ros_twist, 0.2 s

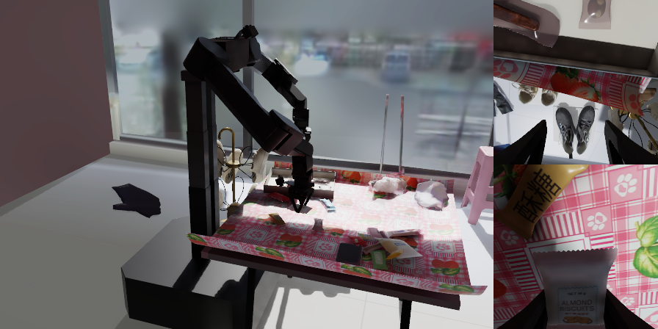R 459 -134 59, 0 -3 -100, 21 98 -3, 45. L 348 340 144, 0 0 -100, -97 -24 0, 52. Base. Camera 746 -1612 778, -30 89 -34, 95 32 0

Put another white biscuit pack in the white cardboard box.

right_twist: {linear: {x: -0.070, y: 0.123, z: 0.087}, angular: {x: 0.07, y: -0.04, z: -0.60}}
right_gripper: {position: 0.040}
left_twist: {linear: {x: 0.000, y: 0.000, z: 0.000}, angular: {x: 0.00, y: 0.00, z: 0.00}}
left_gripper: {position: 0.052}
cmd_vel: {linear: {x: 0.000, y: 0.000}, angular: {z: 0.00}}
